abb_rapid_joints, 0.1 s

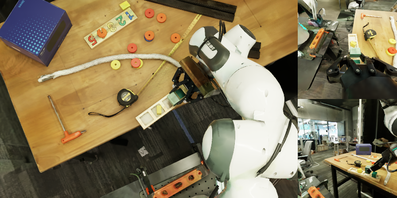R joints -36 19 8 -129 33 112 28, 411 -79 54, -16 70 -69, 98 21 -1, 39. Camera 178 119 1277, 21 -9 -97, -39 -92 0
MoveAbsJ [-36.3,19.1,8.0,-128.7,32.5,111.7,28.1], vmax, fine, tool0;
g_MoveTo 39.2;

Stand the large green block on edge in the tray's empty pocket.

MoveAbsJ [-36.8,19.8,8.7,-126.9,33.4,107.6,26.8], vmax, fine, tool0;
g_MoveTo 0.0;
